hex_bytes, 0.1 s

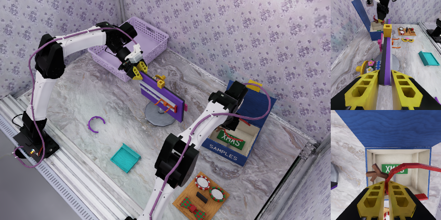R 227 928 573, 22 93 28, 85 -4 -52, 5. L -99 884 778, 66 50 -57, -64 -2 -77, 19. Camera 1057, 0 82 57, 100 1 0

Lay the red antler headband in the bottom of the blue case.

8098017F47FE80280FFFF800800800800800800CBA
